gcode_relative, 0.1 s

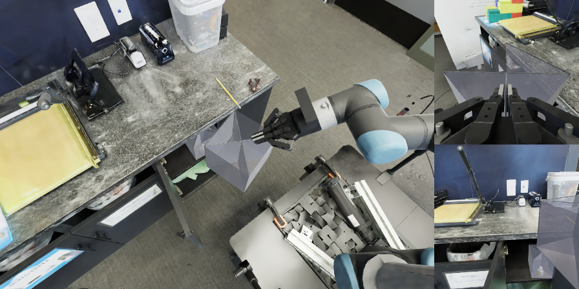R 487 118 579, 37 79 -49, 91 -42 0, 3. Camera 298 384 1147, 37 -25 -89, -56 -83 0

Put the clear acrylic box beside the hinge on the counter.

G91 G1 X3.8 Y-1.0 Z0.8 A0.0 B0.0 C0.0 S0.0
